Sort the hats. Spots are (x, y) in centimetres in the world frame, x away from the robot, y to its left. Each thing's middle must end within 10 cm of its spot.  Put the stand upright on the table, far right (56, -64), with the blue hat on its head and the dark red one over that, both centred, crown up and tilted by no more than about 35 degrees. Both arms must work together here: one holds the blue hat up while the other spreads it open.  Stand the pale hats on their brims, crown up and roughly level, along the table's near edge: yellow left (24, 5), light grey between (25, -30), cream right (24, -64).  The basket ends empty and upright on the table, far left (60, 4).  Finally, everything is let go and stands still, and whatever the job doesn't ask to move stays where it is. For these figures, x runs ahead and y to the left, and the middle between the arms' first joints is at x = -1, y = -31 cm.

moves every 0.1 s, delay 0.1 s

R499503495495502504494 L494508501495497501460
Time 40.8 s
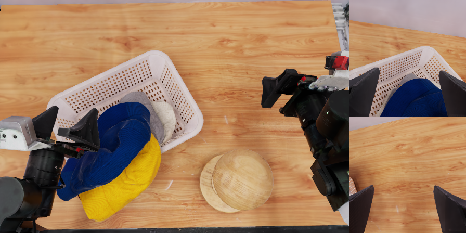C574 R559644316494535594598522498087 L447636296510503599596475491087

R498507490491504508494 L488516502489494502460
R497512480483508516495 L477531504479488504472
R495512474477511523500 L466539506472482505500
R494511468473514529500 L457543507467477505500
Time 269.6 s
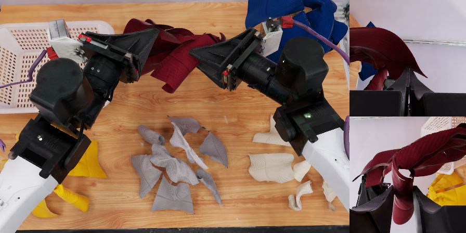C574 R510625322426520564517598489028 L489612323540511591507401509000

R490500486501491499490 L505477496505505495500
R490500486501492499490 L505479496505504496500
R491500487501492499490 L504483496504503496500
R492501488501493499490 L503486497503502497500
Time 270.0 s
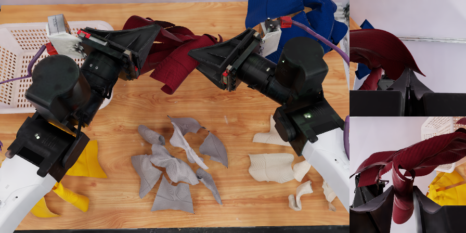C574 R510625321425520563517598489028 L490609323542509590506400507000

R492501489502493499490 L503490498503502497500
R493501489502493499490 L502492498502501498500
R493501489502494499490 L502495498
R493502489502494498490 L501496499
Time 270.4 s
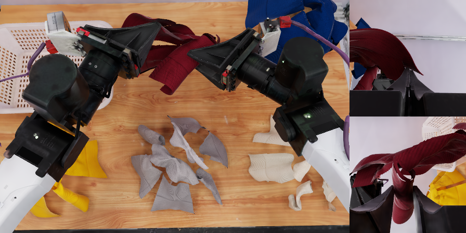C574 R509624321425519563517598490028 L490607323543507590505400505000

R493502489501494498490 L501496499
R493502489501494498490 L501496499
R493502489501494498490 L497499494
R493502489501494498490 L493501490
R493502489501494498490 L490505485
R493502489501494498490 L486509480
R493502490501494498490 L486513475
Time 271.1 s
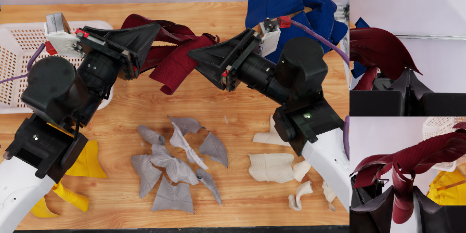C574 R509624321424519562516598490028 L490607322544506590504400504000

R494502490502494498490 L487515474
R496502493502496498490 L488519474
R499502496501498498490 L490523474
R501502499 L493527474
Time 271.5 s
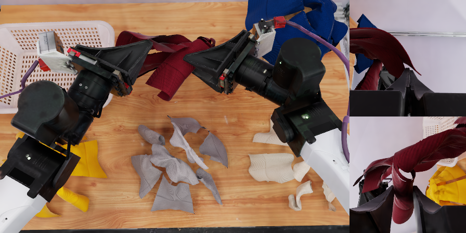C574 R507624318421519558517598491028 L486610315544504590503400503000

R503501500 L494529474
R503499502 L495532476
R503498502 L494534478
R506498506500504501490 L491536481499497501500
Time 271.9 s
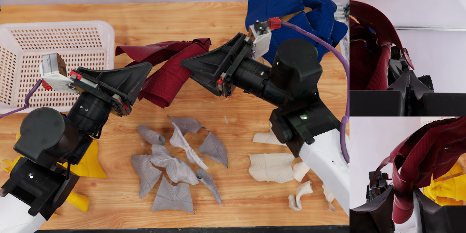C574 R505626316419521555520598492028 L487616307548502588502400502000

R509495509501505502490 L486542485497494502500
R511493512501506502490 L483546483495493504500
R510492511502506502490 L483546480494493505500
R508492510502506502490 L479539477494492505500
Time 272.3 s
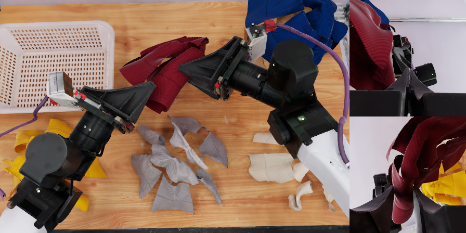C574 R505627315418522553521597492028 L488621300551498586499400499000

R506493508502505502490 L476533476494491505500
R504493506502503502490 L477531480494491505500
R502494503 L478535485493491506500
R501496501 L482541496490491508500
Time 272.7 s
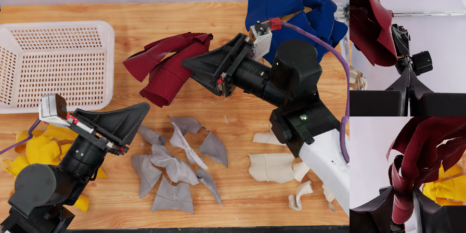C574 R506626317420521557519598491028 L485619291551493585496400494000

R500498500 L486546503489491509500
L488546507488491509500
L489547508488491510500
L489547508488491510500
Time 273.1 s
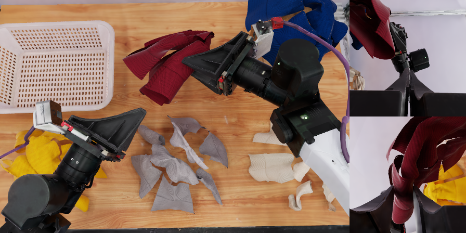C574 R506625318421520558519598492028 L484618289551491586495400493000

L489547508488491510500
L490543507489492509500
L492531505492494507500
L494516503496496505500
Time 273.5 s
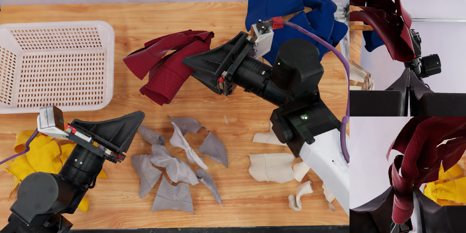C574 R506625318421520558519598492028 L482627290547501589500400501000

L496506501498498503500
L498502500
hold
hold
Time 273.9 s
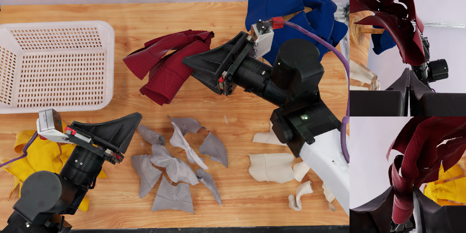C574 R507625318421520558518598492028 L481630290544505590503400505000

hold
hold
L501498500
L501498500
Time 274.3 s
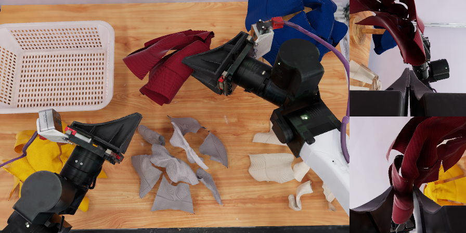C574 R507625318421520558518598492028 L481630290544505590504400504000

L501498500
L501498500
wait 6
L496501509501505499500
L492504518501510499500
L488507527501514499500
L489507528501518499500
